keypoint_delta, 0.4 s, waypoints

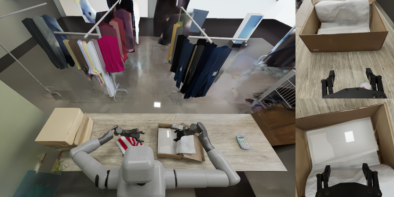R 269 1043 390, -45 89 11, 24 0 97, 72. L -34 1092 393, 88 47 -3, -4 0 -100, 71. Camera 1214, 1 78 63, 100 -1 0

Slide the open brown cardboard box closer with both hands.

R503497412496497493491496503 L559439427487519489492520498
